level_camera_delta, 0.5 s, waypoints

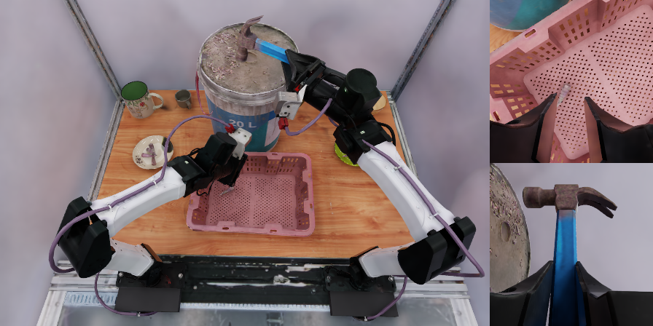R 85 479 559, -78 -14 61, 17 -99 -1, 25. L -53 804 453, 38 71 60, 83 2 -56, 32. Camera 968, -2 86 51, 100 2 0

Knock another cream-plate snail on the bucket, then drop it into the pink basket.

R499503502499500500475 L365493552489468506501
